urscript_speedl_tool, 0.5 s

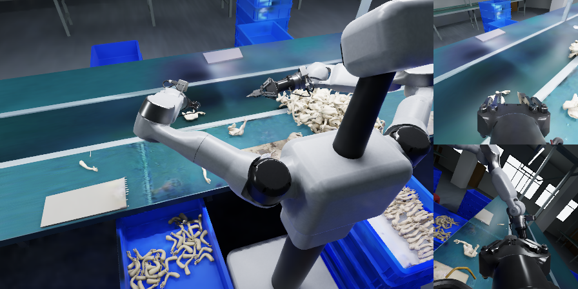R 128 673 952, -96 22 -19, -28 -54 79, 0. L -110 842 1121, 27 62 73, 92 6 -39, 39. Camera 981, 0 71 71, 100 0 0

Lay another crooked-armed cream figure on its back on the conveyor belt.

speedl(in_tool([0.000, 0.000, 0.000, 0.00, 0.00, 0.00]), a=5) # right
rq_move(255) # right
speedl(in_tool([-0.156, 0.190, -0.159, -0.83, -0.14, 0.80]), a=5) # left
rq_move(140) # left
